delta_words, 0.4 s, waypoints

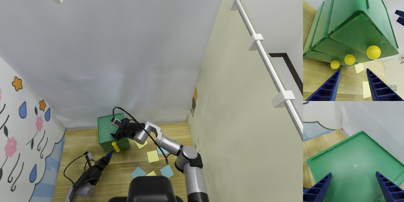R -236 1119 429, -75 57 32, 39 0 92, 86. L -270 1213 291, 32 44 84, 64 -75 16, 52. Camera 1368, 0 87 49, 100 0 0

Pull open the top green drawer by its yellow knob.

R near 1 close 1 L right 9 up 48 away 6 tipaway 0 open 1
